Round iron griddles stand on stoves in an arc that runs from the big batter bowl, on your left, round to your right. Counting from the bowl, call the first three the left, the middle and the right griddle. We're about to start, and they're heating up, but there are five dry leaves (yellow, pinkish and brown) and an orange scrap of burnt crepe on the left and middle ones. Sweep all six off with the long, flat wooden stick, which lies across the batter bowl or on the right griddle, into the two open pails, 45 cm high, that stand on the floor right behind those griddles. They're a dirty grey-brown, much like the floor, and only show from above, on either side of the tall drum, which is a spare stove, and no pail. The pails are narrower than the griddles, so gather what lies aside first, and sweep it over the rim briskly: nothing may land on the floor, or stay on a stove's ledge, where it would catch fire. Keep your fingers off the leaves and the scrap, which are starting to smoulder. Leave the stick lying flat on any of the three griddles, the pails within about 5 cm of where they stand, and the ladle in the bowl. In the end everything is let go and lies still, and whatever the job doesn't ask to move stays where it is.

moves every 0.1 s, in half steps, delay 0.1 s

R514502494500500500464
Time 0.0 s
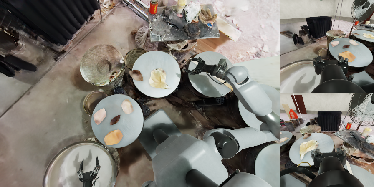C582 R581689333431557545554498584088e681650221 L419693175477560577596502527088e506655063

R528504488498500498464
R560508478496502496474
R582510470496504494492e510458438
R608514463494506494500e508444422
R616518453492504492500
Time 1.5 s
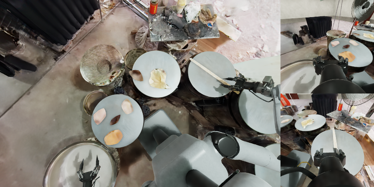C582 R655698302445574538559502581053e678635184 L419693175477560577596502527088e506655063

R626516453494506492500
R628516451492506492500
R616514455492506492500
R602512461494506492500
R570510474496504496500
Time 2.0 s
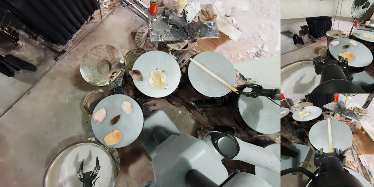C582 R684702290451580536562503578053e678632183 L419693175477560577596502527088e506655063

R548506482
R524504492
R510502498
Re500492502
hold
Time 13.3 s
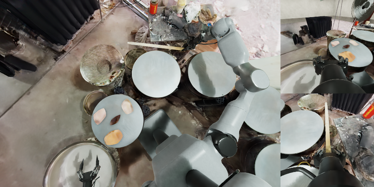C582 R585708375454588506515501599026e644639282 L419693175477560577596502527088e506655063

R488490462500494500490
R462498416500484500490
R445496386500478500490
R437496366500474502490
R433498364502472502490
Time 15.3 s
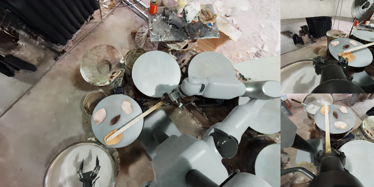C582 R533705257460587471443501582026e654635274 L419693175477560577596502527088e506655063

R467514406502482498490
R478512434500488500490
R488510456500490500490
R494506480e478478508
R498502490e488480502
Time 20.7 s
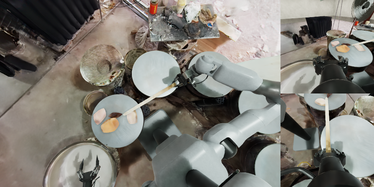C582 R561712298468593480446500584026e656618265 L419693175477560577596502527088e506655063

R334508495500452496490e291396611
R314510491500454496490
R304510493502456496490
R340506495502468498490
R384506501502480500490e382516521
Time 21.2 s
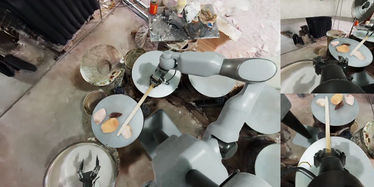C582 R517713294480593469417501555026e610601286 L419693175477560577596502527088e506655063

R448506506502492500490
R482502504
R502500506
R502500504
R500500504
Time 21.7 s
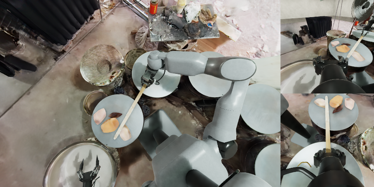C582 R507713294482593468413500550026e596602289 L419693175477560577596502527088e506655063

hold
hold
hold
hold
R500490500
R500480500500498500490
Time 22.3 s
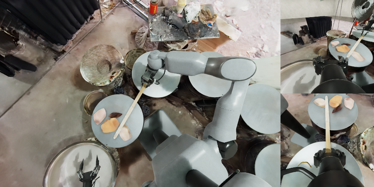C582 R507713294483593469413501550026e596602289 L419693175477560577596502527088e506655063

R496464498500484500490
R492456494500472500490
R488468494502460502490
R488482492502454502490
R490496492502464500490
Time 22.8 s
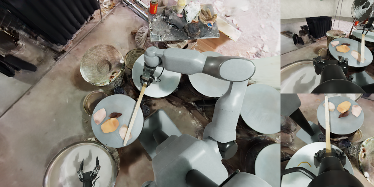C582 R507706293491593466404501528026e592601288 L419693175477560577596502527088e506655063

R492500494502476500490
R496522498500488500490
R496544500e480506500
R500540498500500500490e484500498
R502526500502500500490
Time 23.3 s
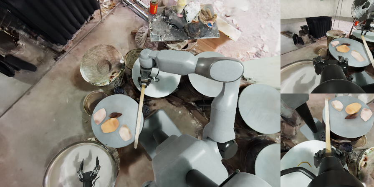C582 R505711292496594465401501513026e584602288 L419693175477560577596502527088e506655063

R470510504502508500490
R440504508502516500490
R410500512502520500490
R396498517502524500490
R422500532502534500490
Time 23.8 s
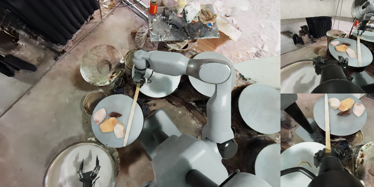C582 R492714293493594467403502525026e576604287 L419693175477560577596502527088e506655063

R456498550504542502490
R468498562504546500490
R466500558504548500490
R424504550504540500490
R390506541502534498490
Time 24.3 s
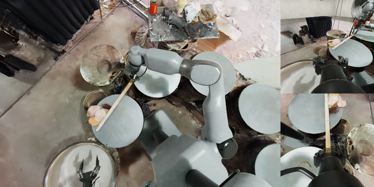C582 R479714305482595475420501560026e568608286 L419693175477560577596502527088e506655063

R370494527502534500490
R374480523504538502490
R426464516502524502490e458528484
R474454506500506504490e498506500
R512470494498500504490
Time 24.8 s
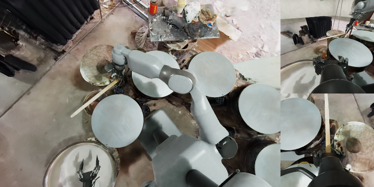C582 R455710309478596481437501578026e551617281 L419693175477560577596502527088e506655063

R530490474498496502490
R560504434498488500490
R584506410498484500490
R597504395496480500490e612460525
R599508389496480502490e608472521
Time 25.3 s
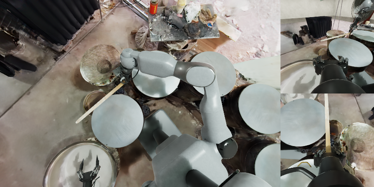C582 R469709299477595479433500574026e566609286 L419693175477560577596502527088e506655063

R589510398496482502490
R583512406498484500490
R554524440498490500490
R530532466498494500490
R510530486
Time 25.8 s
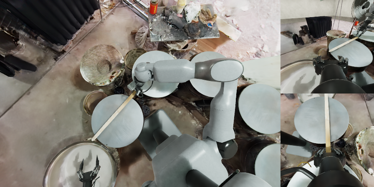C582 R487713280479594475425501566026e585605289 L419693175477560577596502527088e506655063

R506522492
R500510496
R500504496
hold
hold
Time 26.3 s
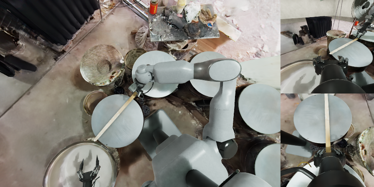C582 R488716279479594475424501565026e585606290 L419693175477560577596502527088e506655063

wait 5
R500502500500500500528
R500502500500500500528
R500502500500500500524
R500504500500500500508
R500492500
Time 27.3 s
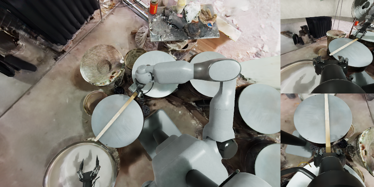C582 R488717279479594474424501565052e585606290 L419693175477560577596502527088e506655063

R502478500
R502450504
R502430508
R504410514
R508402518
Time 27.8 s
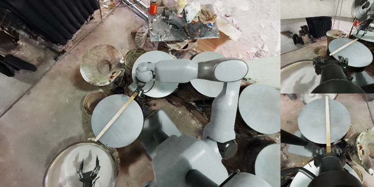C582 R489707279480594474424502565052e588602288 L419693175477560577596502527088e506655063

R504418520
R502440516
R502470508
R498486506
R498496504
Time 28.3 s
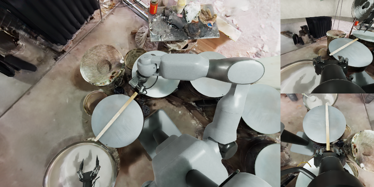C582 R491693282479594474424501565052e592596285 L419693175477560577596502527088e506655063

R498498504
hold
hold
hold
hold
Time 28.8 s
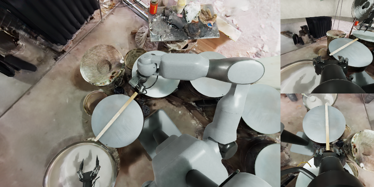C582 R491692282479594474424501565052e592596285 L419693175477560577596502527088e506655063

hold
hold
hold
hold
hold
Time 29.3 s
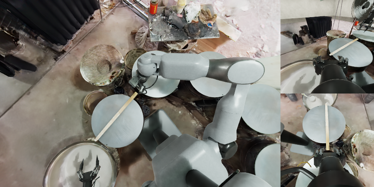C582 R491692282479594474424501565052e592596285 L419693175477560577596502527088e506655063

hold
hold
hold
hold
hold
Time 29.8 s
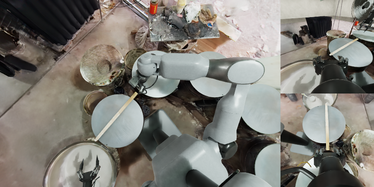C582 R491692282479594474424501565052e592596285 L419693175477560577596502527088e506655063

done
